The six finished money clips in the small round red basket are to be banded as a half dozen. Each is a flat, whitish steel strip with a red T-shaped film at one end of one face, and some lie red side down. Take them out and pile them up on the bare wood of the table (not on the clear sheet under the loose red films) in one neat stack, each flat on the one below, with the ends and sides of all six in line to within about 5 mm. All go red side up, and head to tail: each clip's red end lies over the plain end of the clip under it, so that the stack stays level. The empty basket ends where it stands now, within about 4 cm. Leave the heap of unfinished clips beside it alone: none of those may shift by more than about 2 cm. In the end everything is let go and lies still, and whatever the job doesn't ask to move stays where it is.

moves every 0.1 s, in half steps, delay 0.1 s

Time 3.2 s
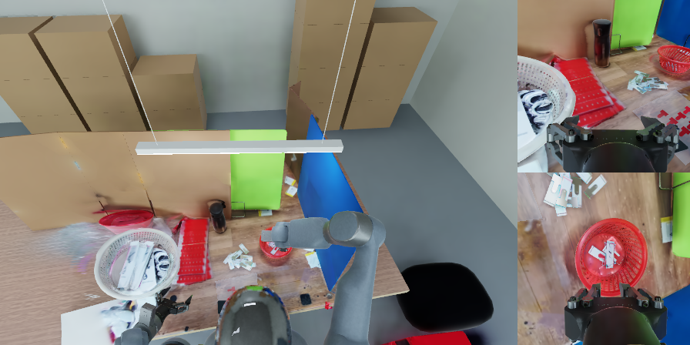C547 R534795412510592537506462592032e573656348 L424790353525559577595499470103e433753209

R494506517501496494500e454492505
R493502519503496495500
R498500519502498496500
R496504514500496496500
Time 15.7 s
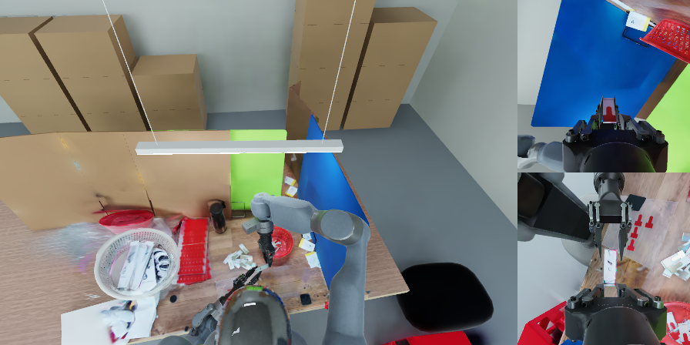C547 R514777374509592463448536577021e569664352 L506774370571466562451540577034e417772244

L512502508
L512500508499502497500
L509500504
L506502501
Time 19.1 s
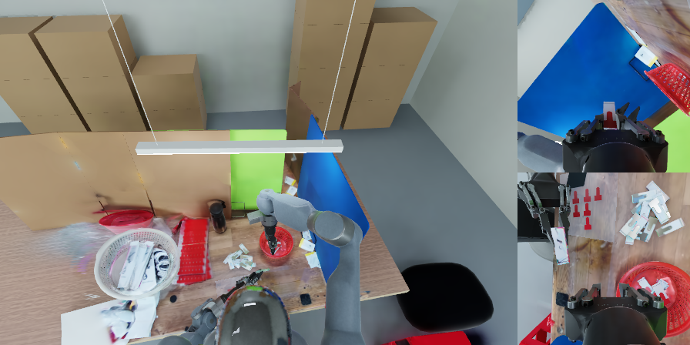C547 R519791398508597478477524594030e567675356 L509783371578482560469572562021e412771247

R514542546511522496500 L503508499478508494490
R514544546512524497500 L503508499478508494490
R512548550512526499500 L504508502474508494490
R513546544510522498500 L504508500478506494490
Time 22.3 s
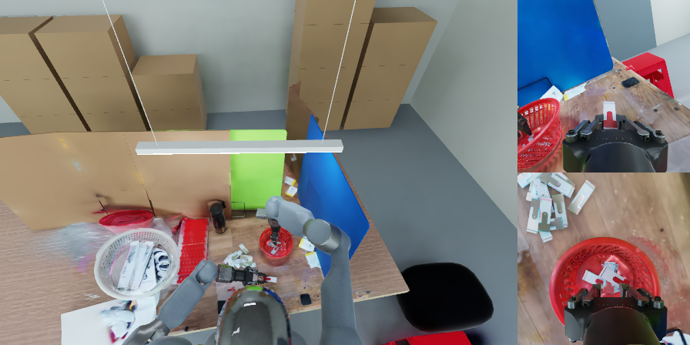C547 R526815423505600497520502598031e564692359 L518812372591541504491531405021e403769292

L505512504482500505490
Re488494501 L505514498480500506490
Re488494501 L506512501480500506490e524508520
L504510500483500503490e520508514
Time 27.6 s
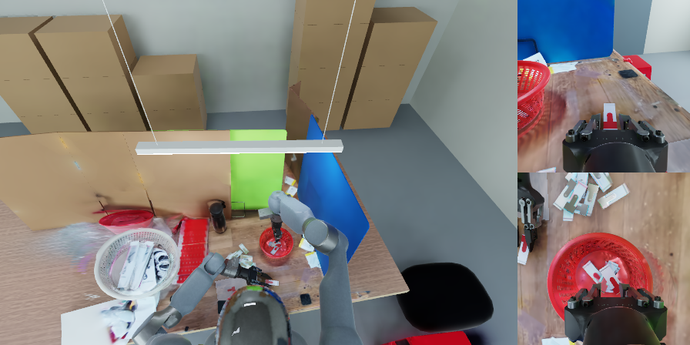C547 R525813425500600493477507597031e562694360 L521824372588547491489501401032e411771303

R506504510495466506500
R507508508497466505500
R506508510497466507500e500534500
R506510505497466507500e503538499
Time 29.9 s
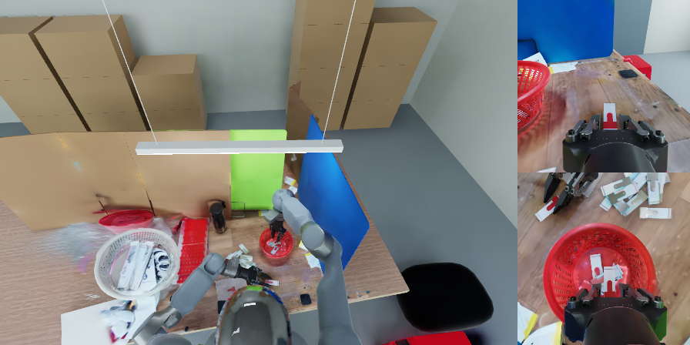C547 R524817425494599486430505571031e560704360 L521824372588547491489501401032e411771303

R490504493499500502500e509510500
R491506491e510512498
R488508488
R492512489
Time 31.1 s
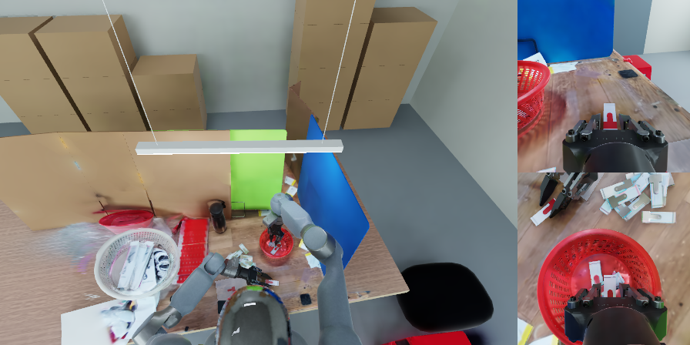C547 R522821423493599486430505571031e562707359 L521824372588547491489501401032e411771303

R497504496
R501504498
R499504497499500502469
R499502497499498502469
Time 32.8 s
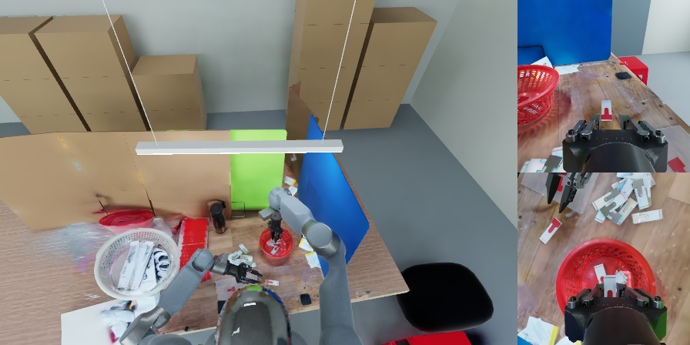C547 R522808421499598482448515584021e563700360 L505813373588547491489500401032e401765300

R484460486497520488490 L449468500
R485458475500518487490 L446468506e458464500
R486450465500518480490 L441466508499500497500e456458504
R482454463501512483490 L446472512
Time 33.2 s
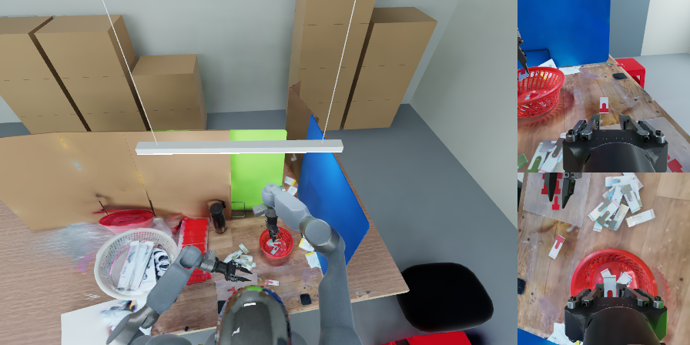C547 R520799416508598481464521591021e562693360 L493807373588546490489500401032e394760299

R484464455507508486490 L463480513
R490468442509508485490 L473480516
R489466435509506486490 L471478519e480472515
R493480430514504493490 L482486514e478470514
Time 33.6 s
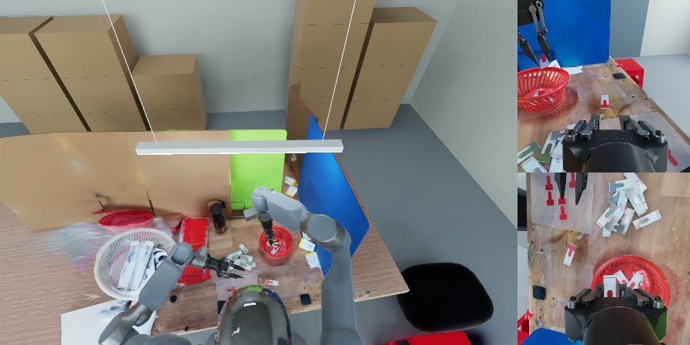C547 R517792406517597485473519595021e565682358 L487803375588546490489499401032e390756300

R499490427521506499490 L491496509
R500494420518504500490
R500506420518504504490 L500496504
R517516431523506507490 L500496504
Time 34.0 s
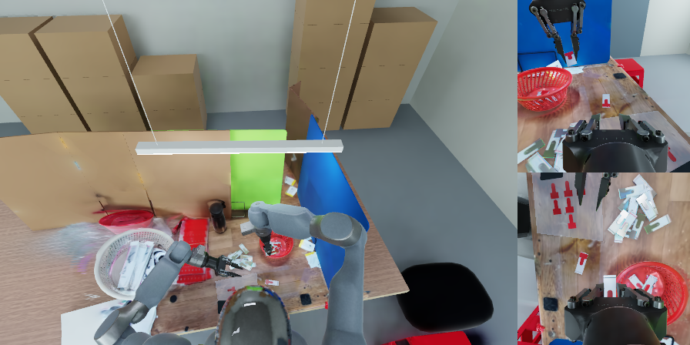C547 R515792393513599499479504598021e571669354 L486803376588547490489499401032e387752301

R527520438520506505490 L500496504e487480509
R523534438512510508490e509464482 L500498504e486476511
R517546446510514511490e521494492
R521548450506514510490
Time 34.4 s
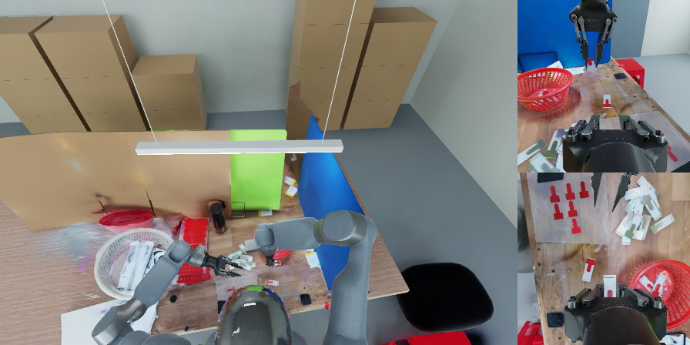C547 R518797384508599510486491599021e571658349 L486803376588546490489500401032e386750302

R514554456498516508490
R509556467494518508490
R505550476495514506490e484514510 Le488480507
R504538482496512505490e468496507 Le487480509
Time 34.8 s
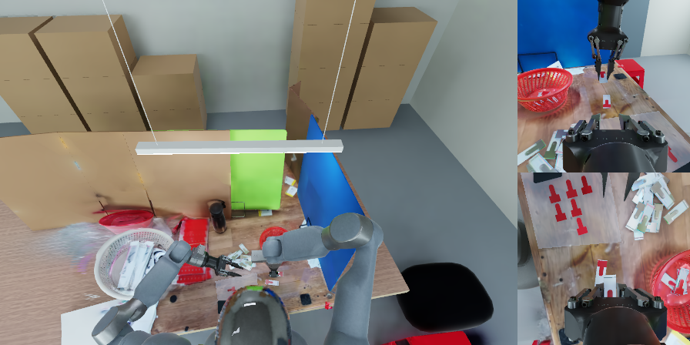C547 R520809375501600508500492600021e576664351 L486803376588546490489500401032e386750302

R509520495497506501490
R508518502497506501490
R503520499496508500490e480504506
R504520497496508500490e475502506
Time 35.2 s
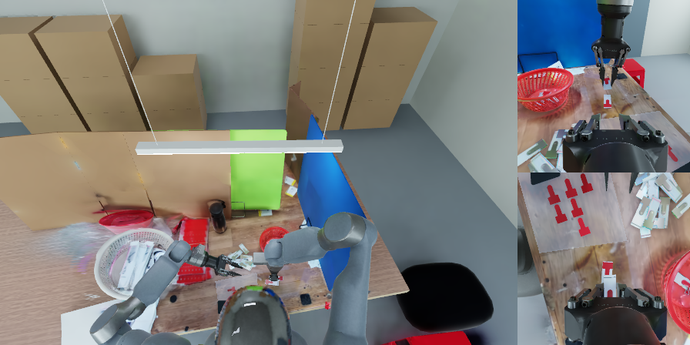C547 R521814374500600505506495600021e572665352 L486803376588546490489500401032e385748303

R504514502498504499490
R505512503498504499490 Le490484506
R503514499496504500490 Le490484506
R503512499496504500490
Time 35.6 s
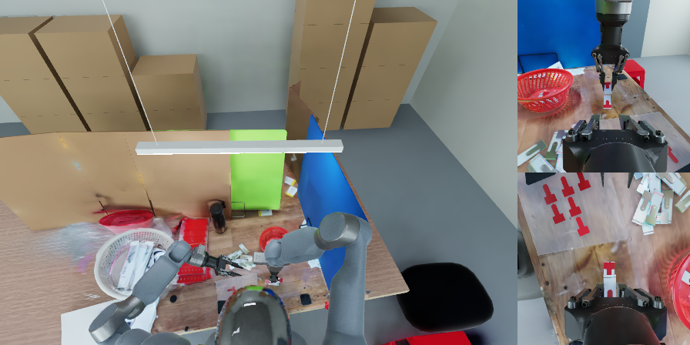C547 R521816374501600503508497600021e570666353 L486803376588546490489500401032e384747304

R502512501497504501490e488504503
R503510499498504499490e486500502
R504504500
hold
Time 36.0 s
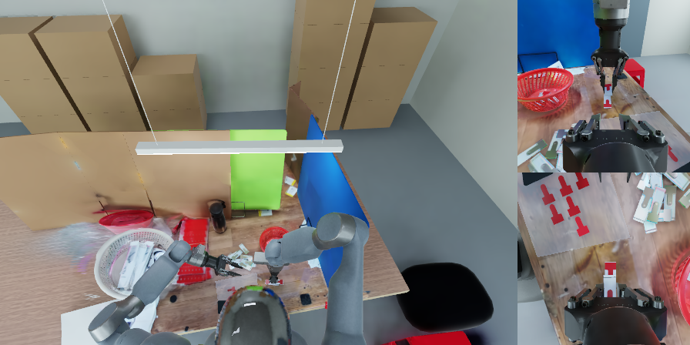C547 R521818373501600501510499599021e568667353 L486803376588546490489500401032e384746304

hold
hold
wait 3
R489506504
R480512506502502501490
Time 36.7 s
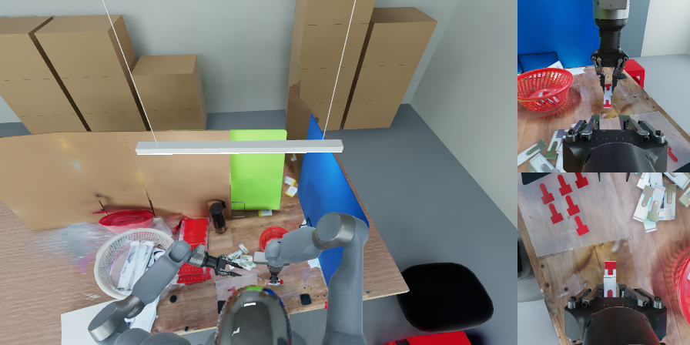C547 R522818374501600501510499599021e568667354 L486803376588546490489500401032e384746304

R476512504
R479510501500502500490
R483506503
R488508501
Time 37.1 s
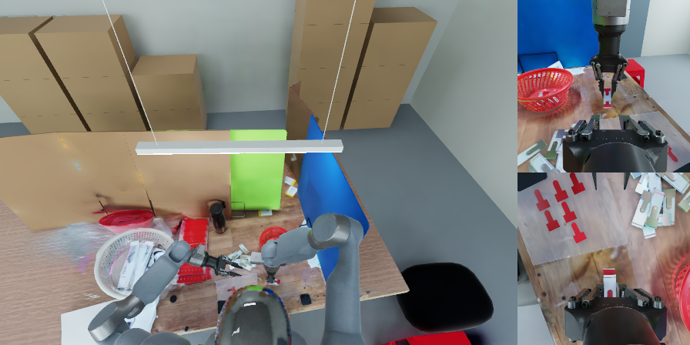C547 R518821375501600502512498599021e565670355 L486803376588546490489500401032e384746304

R493512501
R494514499500502500490
R496510500
R496506498
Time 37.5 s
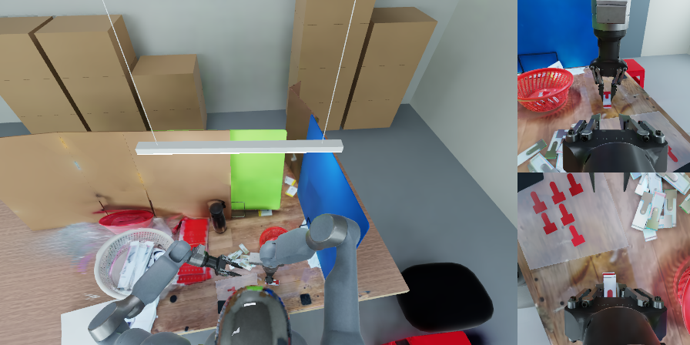C547 R517823375501600502513498599021e564672356 L486803376588546490489500401032e384746304

R496504500501500503506
R496502498
R499500497500500500514
R497500496
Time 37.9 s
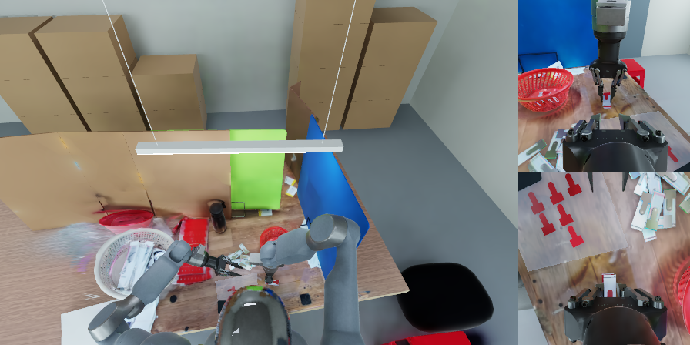C547 R517823375501600503513497599023e565672356 L486803376588546490489500401032e384746304

R496502498500500500496
R498502499500500500490
R498500499500500500504
R500500500500500500508
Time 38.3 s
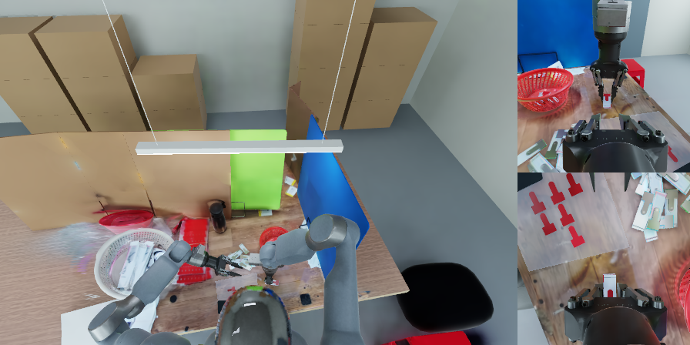C547 R517824375501600502513497599025e564673356 L486803376588546490489500401032e384746304

R500500500500500500506
hold
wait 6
R501470507
R502442514500502500500
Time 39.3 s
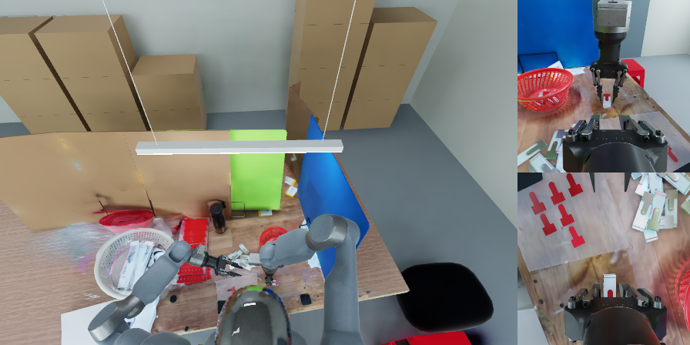C547 R517822375501600502513498599031e565670355 L486803376588546490489500401032e384746304

R504422537501504503500
R509418551503504504500
R513434566504504502500
R511452570504506502500
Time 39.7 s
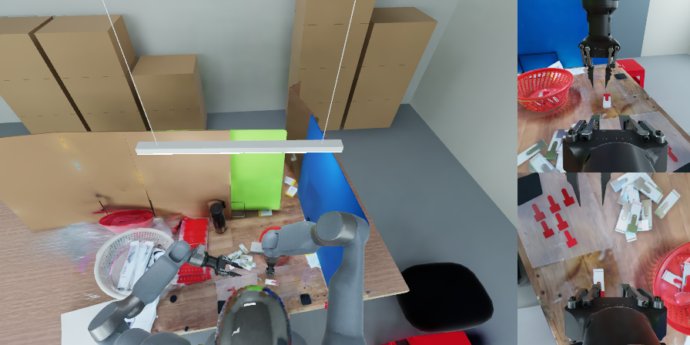C547 R518809382500600502515498599031e567662352 L486803376588546490489500401032e384746304

R514466564504506502500
R517476568
R516484574502504501500
R514488573504506502500
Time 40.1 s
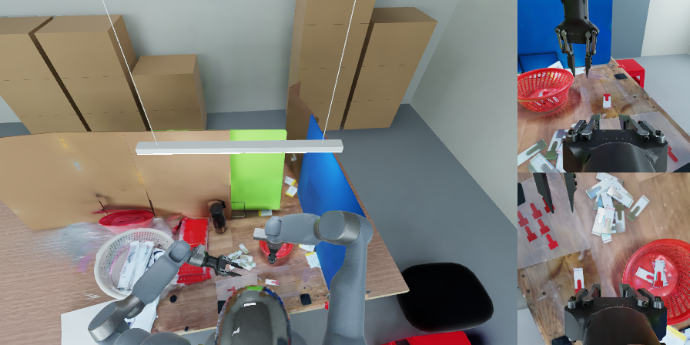C547 R521802396499600503518497598031e568661351 L486803376588546490489500401032e384746304

R514500573504506502500
R515510571
R516514569502504501500
R514524564
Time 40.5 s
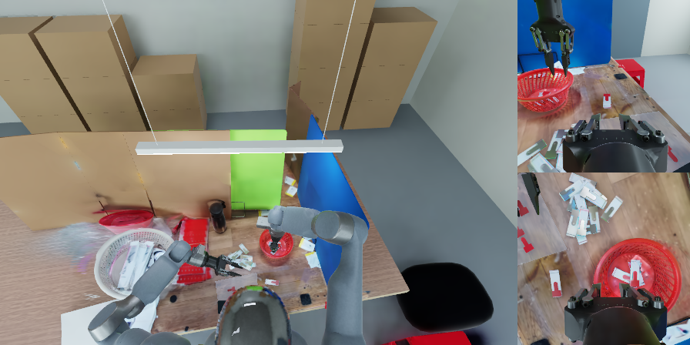C547 R523803410498600505522496598031e566666353 L486803376588546490489500401032e384746304

R512534554502504501500
R511534543
R510524536502504501500e506540511
R506522525e509536509
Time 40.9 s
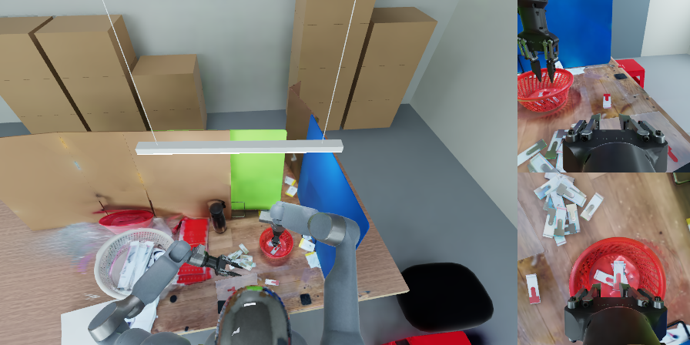C547 R525809419497600506523495597031e564673356 L486803376588546490489500401032e384746304

R502524514
R500520509
R500516509
R503514508500502500500
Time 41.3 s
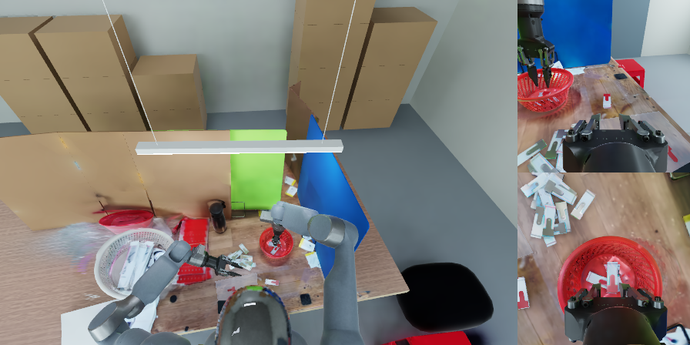C547 R525813421497600506525495597031e565678357 L486803376588546490489500401032e384746304

R504514506
R504514506
R501514507e507520503
R503510504e510516502
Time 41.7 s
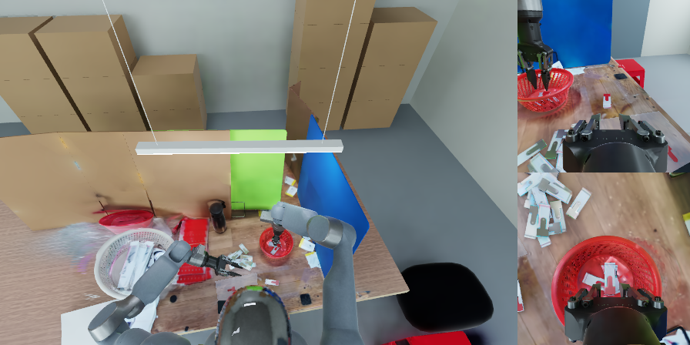C547 R526816422497600506525495597031e564681358 L486803376588546490489500401032e384746304

hold
hold
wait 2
R502506501498500495500
R502512501497498492500
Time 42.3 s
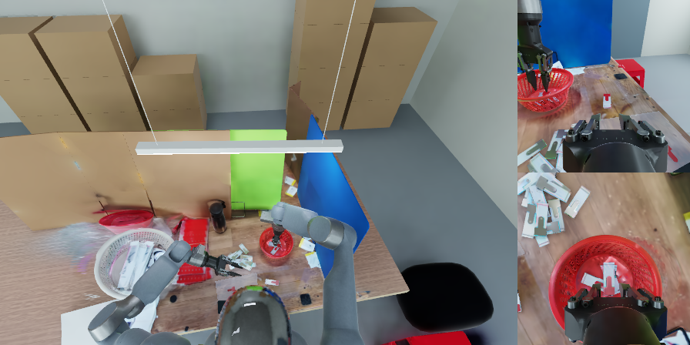C547 R526816422498600506525495597031e565682358 L486803376588546490489500401032e384746304

R500512500496498494500
R504512502498500495500
R505512504498500495500
R500510500
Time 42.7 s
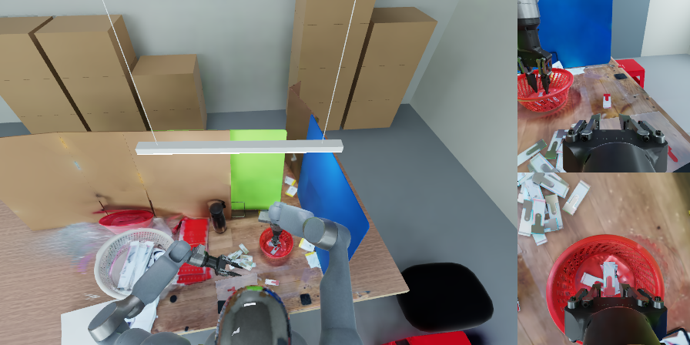C547 R526818422502600504525496597031e561685359 L486803376588546490489500401032e384746304

R504510502
R504512502
R503514499
R500512500
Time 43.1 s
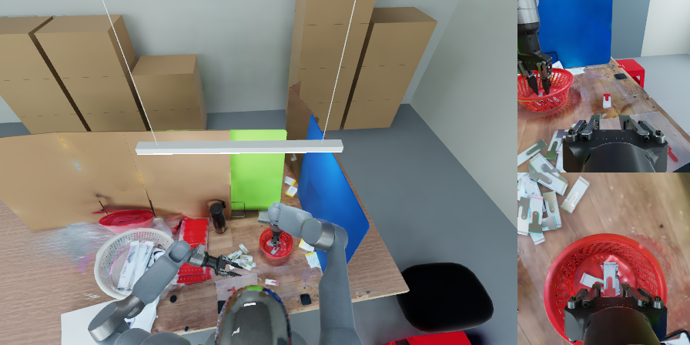C547 R526821422502600503525497597031e560687359 L486803376588546490489500401032e384746304

R502510501e508514502
R502510501e509514500
R500506500
hold
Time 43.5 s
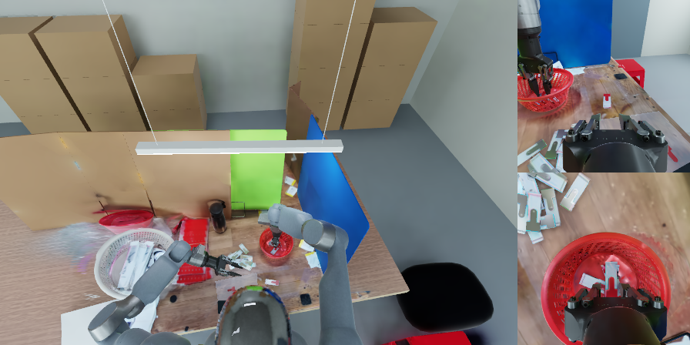C547 R526822422503600503524496597031e561689359 L486803376588546490489500401032e384746304

hold
R500504500
R500504500501500498469
R500500500500500500469
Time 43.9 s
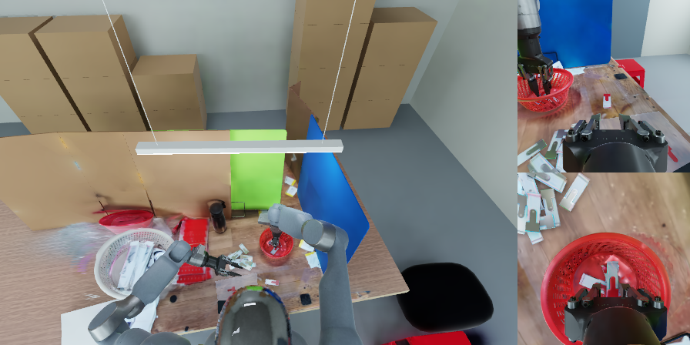C547 R527823423503600504525496597021e561689359 L486803376588546490489500401032e384746304

R500500500500500500479
R500500500500500500480
R500500500500500500480
R499476497504488500480
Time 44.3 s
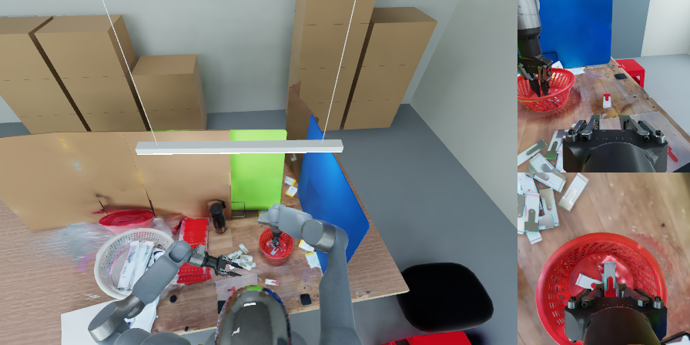C547 R527823423503600503524496597020e561687359 L486803376588546490489500401032e384746304

R498454495507478499490
R499446493511470496490
R498454490513464495490
R497466483511462494490e527458489
